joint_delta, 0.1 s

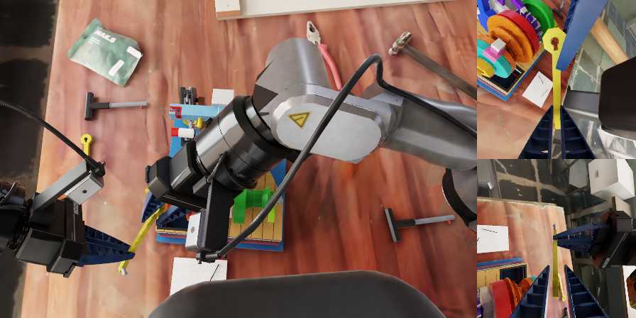R joints -76 -45 51 -108 71 -67 -13, 267 103 239, -27 67 -69, 14 74 66, 20. L joints -76 102 -85 -121 -27 -55 -40, 227 154 199, -16 -75 -64, -77 -31 56, 9. Camera 134 -7 775, 37 -3 -93, -7 -100 0

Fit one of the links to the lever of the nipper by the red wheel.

R503507508499510507504501 L500500500500500500500491
